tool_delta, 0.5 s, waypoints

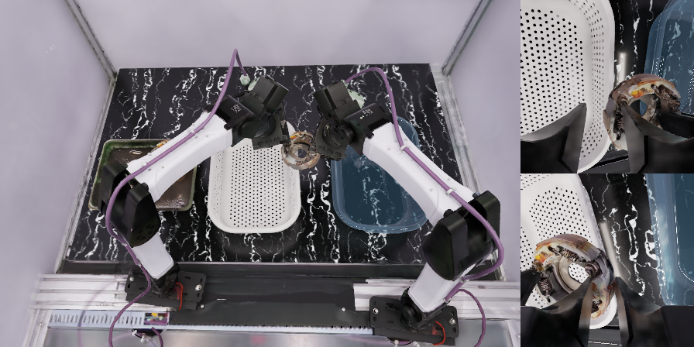R 109 774 481, -13 85 50, 92 29 -25, 24. L 10 766 508, 28 81 52, 94 -34 2, 40. Camera 973, -4 88 48, 100 4 0

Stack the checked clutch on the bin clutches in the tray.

R498501501501499498476 L474508512486478506501
